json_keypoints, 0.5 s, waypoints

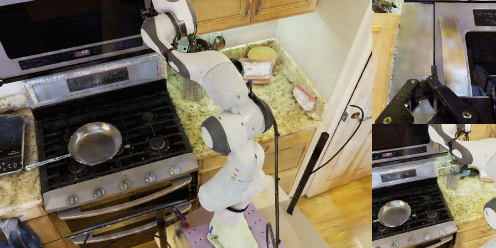R 651 -51 725, 71 -15 -69, 21 98 0, 58. Camera -499 485 1556, 56 -33 -76, -51 -86 0
{"arm": {"points": [566.2, -33.0, 808.0, 643.0, -89.2, 725.1, 659.1, -12.8, 725.0]}}

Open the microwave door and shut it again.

{"arm": {"points": [577.1, -36.5, 797.8, 660.5, -72.2, 717.2, 667.8, -37.5, 717.2]}}
